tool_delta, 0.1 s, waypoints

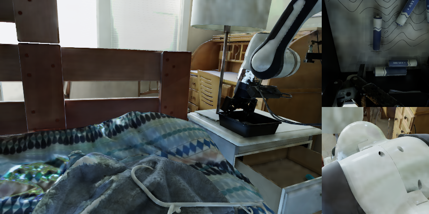R 308 267 845, -14 98 17, -92 -6 -39, 86. Camera 359, 1 25 97, 100 -4 0

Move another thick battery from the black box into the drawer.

R500500501500501501455
